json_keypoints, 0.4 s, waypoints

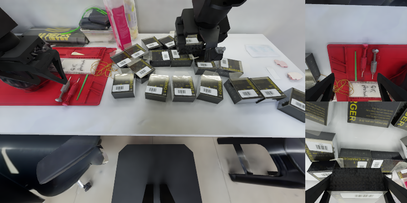R 524 -99 114, 35 2 -94, -9 100 -2, 74. L 391 291 111, 1 1 -100, 0 100 1, 69. Base. Camera 220 24 299, 49 0 -87, 0 -100 0
{"right": {"points": [482.3, -100.6, 226.4, 527.9, -145.4, 114.6, 519.6, -52.1, 113.1]}, "left": {"points": [390.0, 290.2, 230.5, 390.7, 335.7, 110.8, 391.0, 246.3, 110.2]}, "base": [0.0, 0.0, 0.000]}

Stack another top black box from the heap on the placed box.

{"right": {"points": [384.0, -81.5, 208.3, 422.7, -123.8, 94.1, 425.8, -35.6, 96.6]}, "left": {"points": [390.3, 290.2, 230.5, 390.8, 336.1, 110.8, 391.2, 245.9, 110.2]}}
